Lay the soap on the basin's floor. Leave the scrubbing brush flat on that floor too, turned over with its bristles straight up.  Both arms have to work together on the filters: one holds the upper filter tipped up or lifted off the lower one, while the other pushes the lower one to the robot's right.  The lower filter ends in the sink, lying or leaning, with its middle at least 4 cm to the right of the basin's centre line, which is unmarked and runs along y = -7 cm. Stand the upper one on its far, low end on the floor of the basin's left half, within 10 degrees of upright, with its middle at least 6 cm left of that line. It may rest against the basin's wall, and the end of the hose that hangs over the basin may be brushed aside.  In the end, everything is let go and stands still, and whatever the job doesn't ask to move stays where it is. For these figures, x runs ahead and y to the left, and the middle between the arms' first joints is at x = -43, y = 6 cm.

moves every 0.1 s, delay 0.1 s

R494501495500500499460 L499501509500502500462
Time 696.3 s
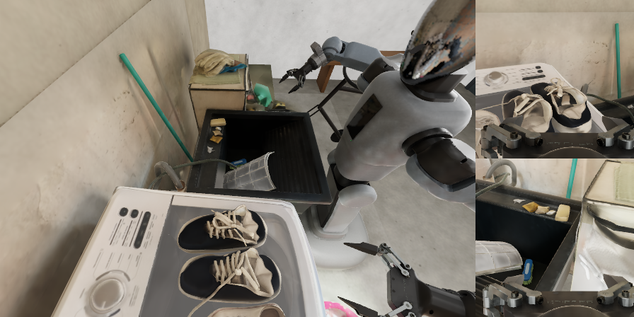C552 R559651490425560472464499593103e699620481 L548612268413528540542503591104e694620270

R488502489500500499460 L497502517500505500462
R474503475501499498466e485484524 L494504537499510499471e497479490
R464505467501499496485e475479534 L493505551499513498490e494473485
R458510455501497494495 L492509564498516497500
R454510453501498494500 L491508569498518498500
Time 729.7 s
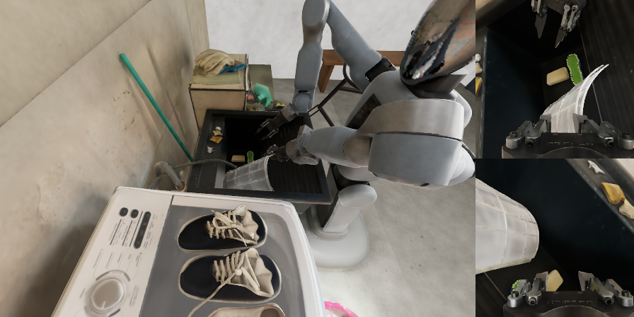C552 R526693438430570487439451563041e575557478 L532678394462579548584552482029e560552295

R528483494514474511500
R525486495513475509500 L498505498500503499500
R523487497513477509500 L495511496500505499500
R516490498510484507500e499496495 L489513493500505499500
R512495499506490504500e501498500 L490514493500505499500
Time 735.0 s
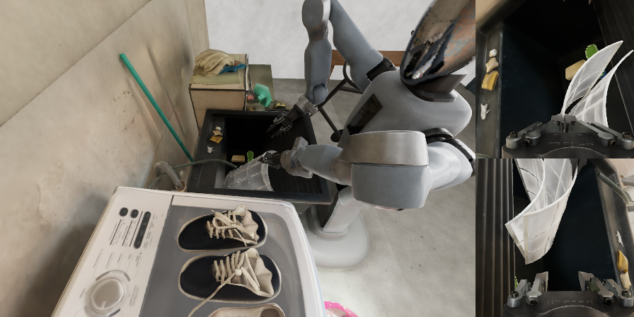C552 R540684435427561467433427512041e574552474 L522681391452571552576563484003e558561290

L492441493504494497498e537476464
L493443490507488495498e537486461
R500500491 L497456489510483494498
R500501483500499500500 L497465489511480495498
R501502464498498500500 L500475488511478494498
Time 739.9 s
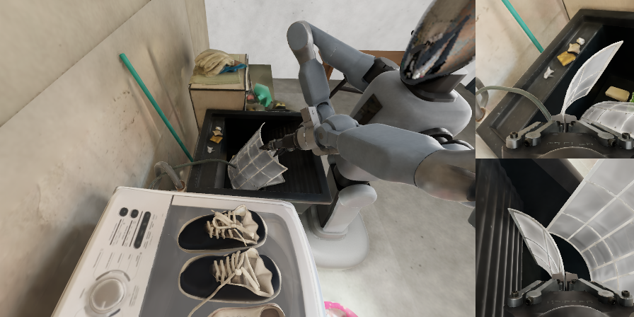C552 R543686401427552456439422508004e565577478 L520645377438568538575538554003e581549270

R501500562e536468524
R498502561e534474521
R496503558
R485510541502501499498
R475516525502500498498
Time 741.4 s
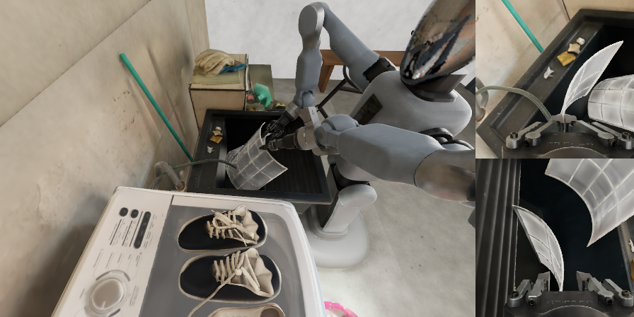C552 R532695433430557457434425507036e578565487 L520645377438568538575538554003e581549270

R498498499
R499499499
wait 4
R506495503
R511491507
R514478513500498500506
R514468516501496501506
R490458512503490505505
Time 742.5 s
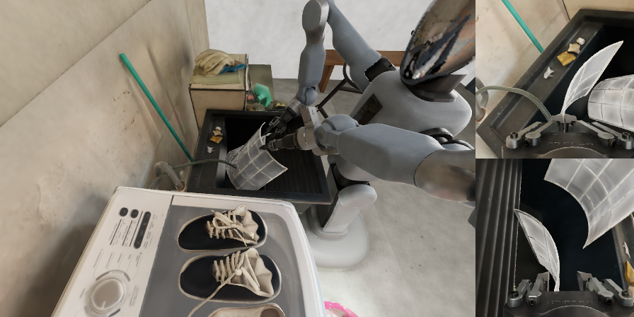C552 R536689436431557455435424505039e581559486 L520645377438568538575538554003e581549270

R468453506504484507500e521457481
R450452502506481509500e518464482
R445454499506480510500
R444465482506480510500
R444477471506481510500
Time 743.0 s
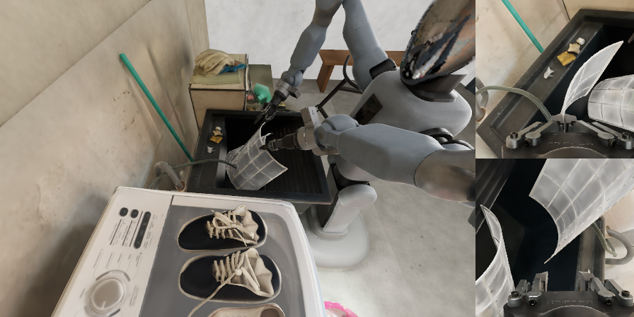C552 R519667435441553439446418482042e587543478 L520645377438568538575538554003e581549270

R452493456505482508500e477514492
R456504452504485507500e473521493
R459509448503486506500
R461512447504486506500
R462512448503487505500e467526480
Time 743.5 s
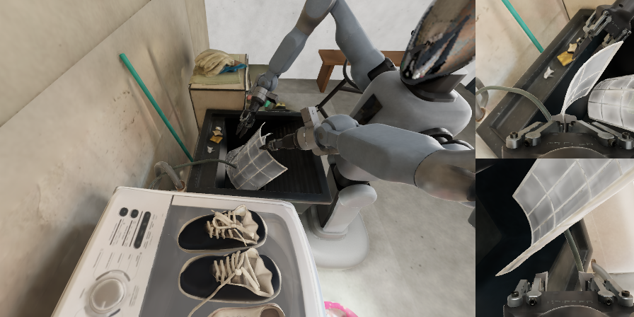C552 R496666411454551427465414462042e574549470 L520645377438568538575538554003e581549270

R463512450503488505500e470528482
R468513458502493504500
R475516462501496503500
R483517472
R487515478e489520497
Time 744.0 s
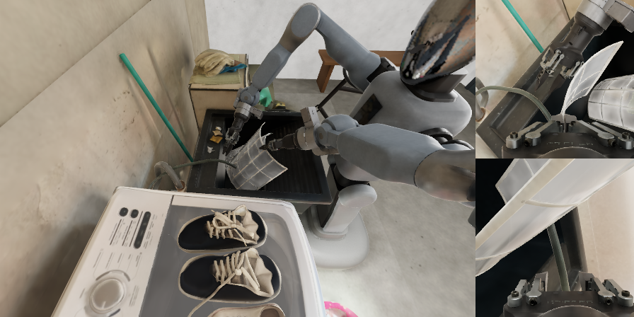C552 R482673388461550423477414455042e561561459 L520645377438568538575538554003e581549270

R490512484e493517503
R492509487
R495505494500500500468
R497502498501500500468
R499501501501500500476
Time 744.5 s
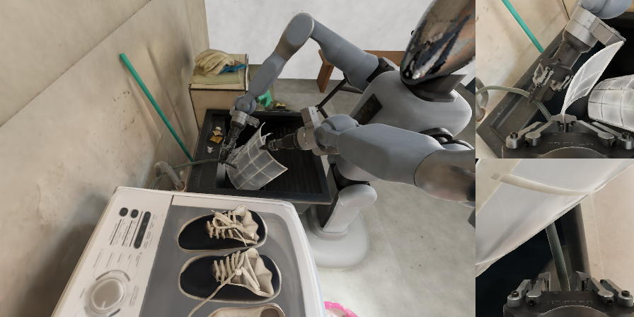C552 R478677382462550423477414455026e557567458 L520645377438568538575538554003e581549270

R500500500500500500493
R499500500500500500495
R499500500500500500495
R500500500500500500495
R500500500500500500504
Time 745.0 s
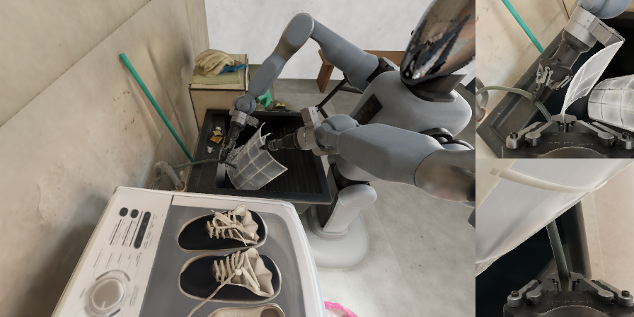C552 R478677382462551423477414455015e557566458 L520645377438568538575538554003e580549271

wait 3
R500494499500500497500 L497507502499498498498
R499488499500500495500 L493515503498496497498
R497478497500500494500 L486526507498494495498
R496473497499500493500e509489510 L481536509497492492498
R496474496499499494500e509493514 L478541509497490491498
R495477498499500496500 L476540509497489492498
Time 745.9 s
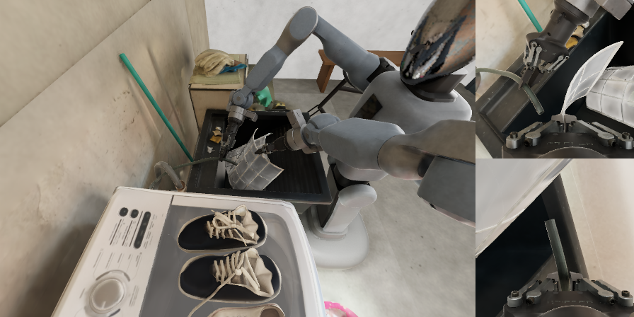C552 R479671381468555423468417454015e559563458 L515657379441576529573533560003e570550281

R496485498 L480538500501490492498
R497492499 L482534492504491493498
R499496499e503505511 L485530480506490493498
R499496499e503506513 L487524477508490492498
R499498499 L486517478506489492498e502520477
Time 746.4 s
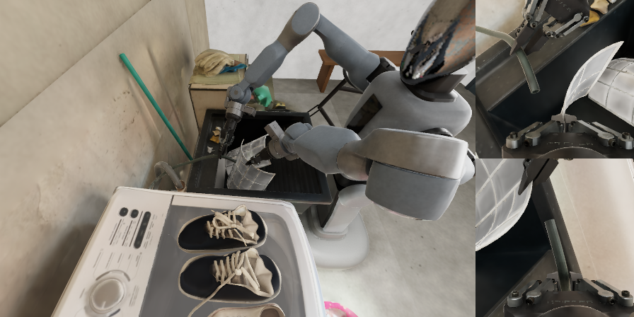C552 R478666380470556423466418454015e561562461 L506674376448582524566520573003e560559287

L483512483504489492498e499515487
L483509489503490491498
L482508490502490492498
Re502506511 L483508492501490493498
Re503507511 L486509493501491493498
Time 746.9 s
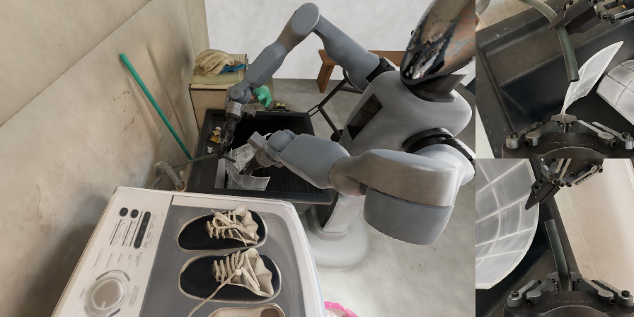C552 R477666380469555423466418455015e561563463 L499681369457588521553506585003e559565282

L487508494501492493498
L488507495500493494498
L493503498500496497498
L497501499
hold
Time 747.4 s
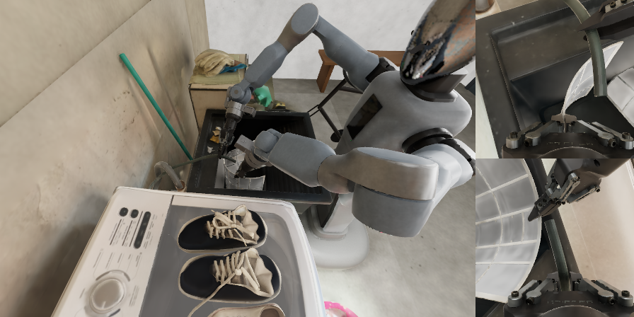C552 R477666380469555422466418455015e561564465 L495684367463591517543501590003e557567285

hold
hold
L500502500
L500504500
L500506500
L500504500
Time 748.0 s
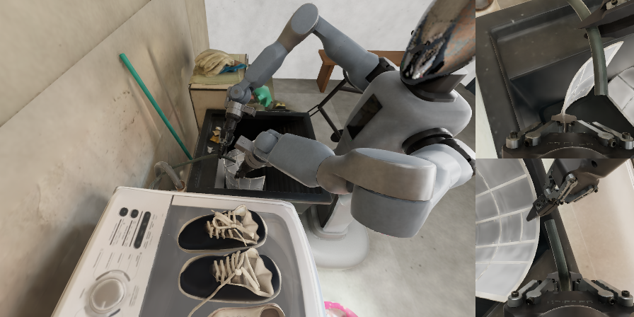C552 R477666380469555423466418455015e562564465 L495685367463591517543501590003e557567285

L500504500
L500505500
L500507500
L500505500
L501504500
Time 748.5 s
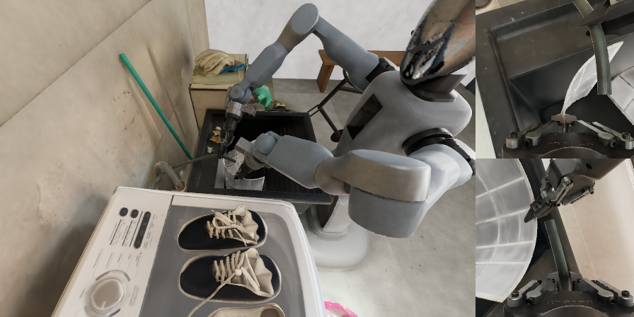C552 R477666380469555423466418455015e562564466 L494686367463591517543501590003e556568285

L500500500
hold
hold
hold
hold
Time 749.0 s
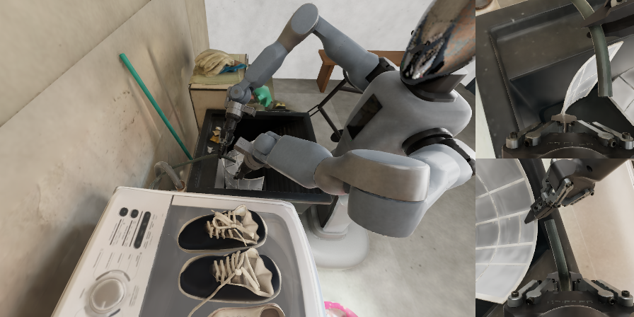C552 R477666380469555423466418455015e561565466 L494686367463591517543501590003e556568285

R499506500500500501500
R498513500500500503500
R498517500500500503500
R498517500500500503500
R498510499500500502520e498511505 L501501500500500500522
R500504499500500501520e500506505 L500501500500500500522
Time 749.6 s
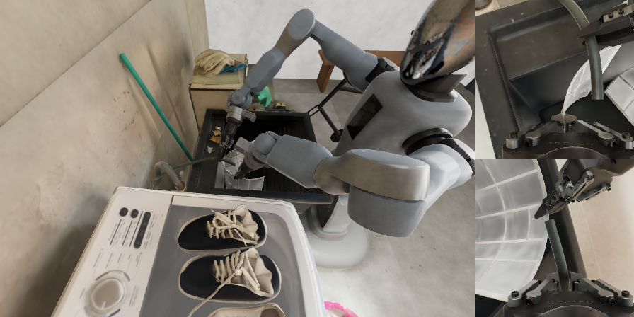C552 R477672380467554422469416455016e560568466 L494686367463591517543501590004e556568285

R499499500500501500516 L500500500500500500518
R500501501500500500505 L500500501501500501505
hold
hold
hold
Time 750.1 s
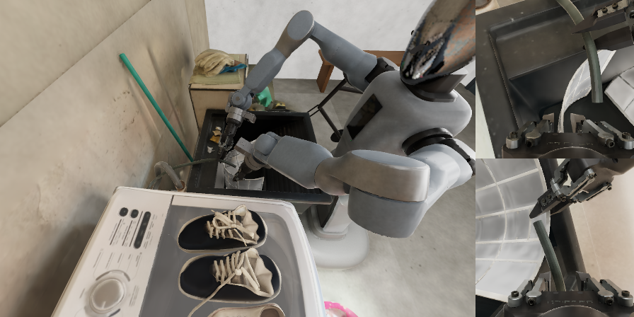C552 R477672380467553422470416455034e560569467 L494686367463591517543501590023e556568285

R503496507 L502492499
R506491514 L505486497
R513483528500502498500 L509474496
R519478536499504497500 L514466495
R528479547496510492500e543486546 L518455497
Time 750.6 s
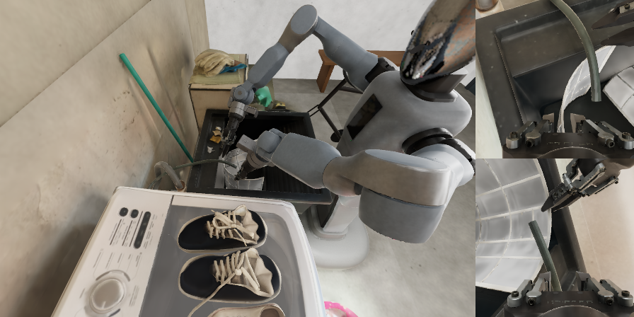C552 R480668388466554423468416456034e566566473 L497680365463591517543500590023e560565282

R535483553494515487500e553490552 L521450497501501502500
R540483555493518484500 L530450506502502504500
R541482554493519484500 L540454513502503505500
R538483550493518486500e568500541 L544465520502504505500
R535486546494516487500e568509538 L541475521502503504500
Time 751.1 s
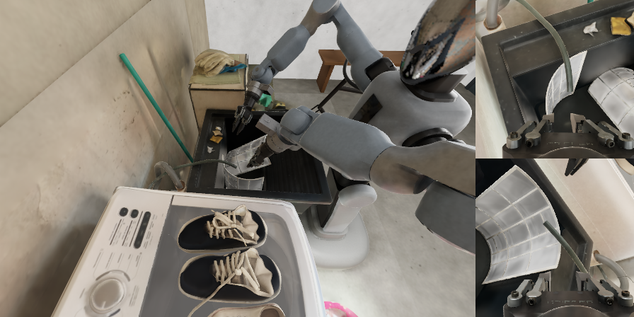C552 R496660416457556429438425478034e592560495 L511657368459589520544500590023e571554275

R525488532495511491500 L531486516501502503500
R516490520497507494500 L520489512501502503500
R508495509499503497500 L509495505e499504497
R503498503e507504504 L503498502e497506497
Re503504503
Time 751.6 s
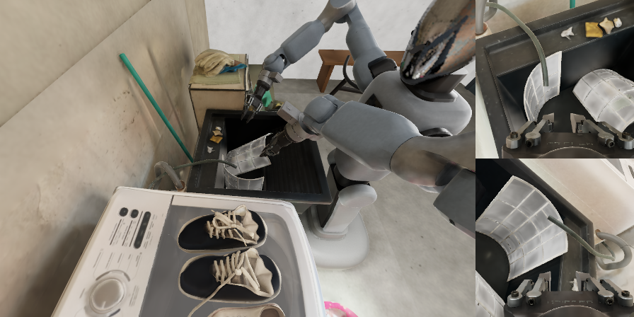C552 R505656429454558433426433493034e611562505 L522651374456587523546500589023e575550275

hold
hold
hold
hold
hold
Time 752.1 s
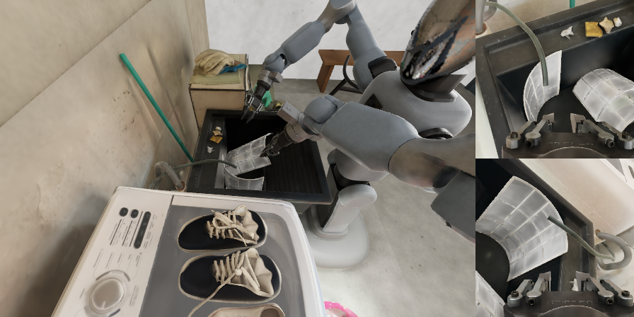C552 R506656429454558433427433493034e612563505 L522651374456587523547500589023e574551274

hold
hold
hold
hold
hold
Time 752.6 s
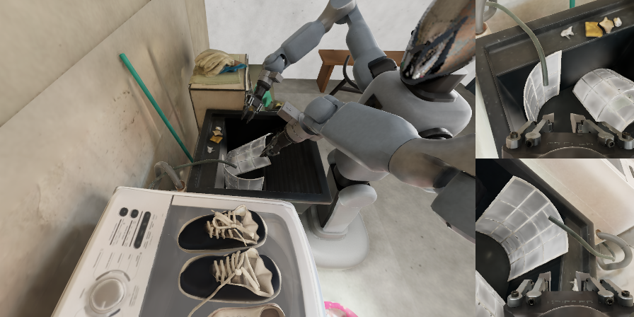C552 R506656429454558433427433493034e612563505 L522651374456587523547500588023e574551274

hold
hold
hold
hold
hold
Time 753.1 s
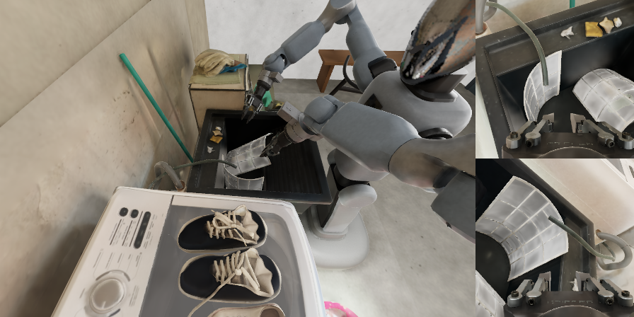C552 R506656429454558433427433493034e612563505 L522651374456587523547500589023e574551274

done
